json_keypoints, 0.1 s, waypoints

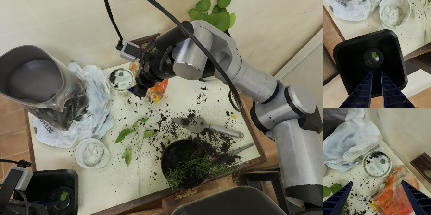R 530 8 160, 36 53 -77, 82 -58 -1, 102. L 238 332 195, 24 -13 -96, -47 -88 0, 20. Camera 179 33 840, 31 -10 -95, -31 -95 0
{"right": {"points": [486.3, -55.6, 252.3, 480.1, 43.1, 160.8, 579.7, -27.6, 159.4]}, "left": {"points": [209.1, 347.5, 310.8, 228.9, 314.6, 195.4, 247.9, 349.8, 195.5]}}

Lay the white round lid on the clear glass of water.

{"right": {"points": [483.2, -59.2, 261.0, 477.1, 39.8, 169.5, 577.8, -31.4, 169.0]}, "left": {"points": [208.9, 347.2, 310.7, 228.8, 314.1, 195.3, 247.9, 350.0, 195.4]}}
